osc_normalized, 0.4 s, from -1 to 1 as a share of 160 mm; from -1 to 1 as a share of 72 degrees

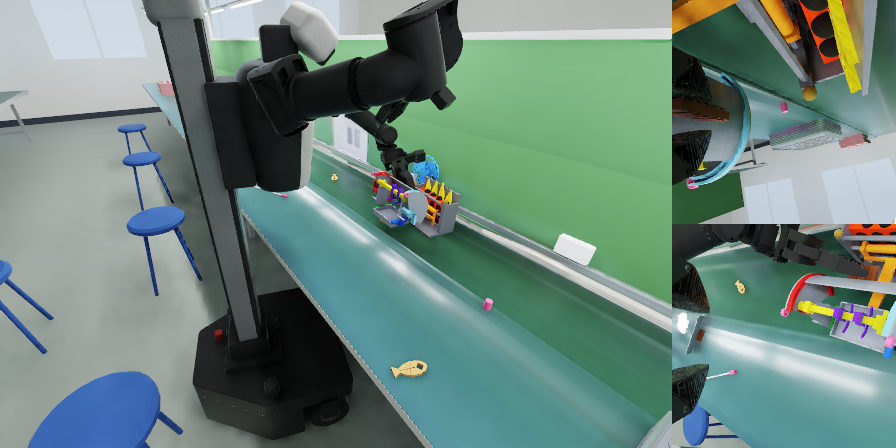R 335 -21 423, -16 57 -81, -89 -44 -14, 45. L 494 20 149, -4 -97 -24, -27 -22 94, 25. Camera -78 -940 647, 23 83 -51, 96 -27 0

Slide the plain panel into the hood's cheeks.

[0.000, 0.000, 0.000, 0.000, 0.000, 0.000, 0.03, 0.002, -0.031, -0.005, 0.000, 0.000, 0.000, -0.24]
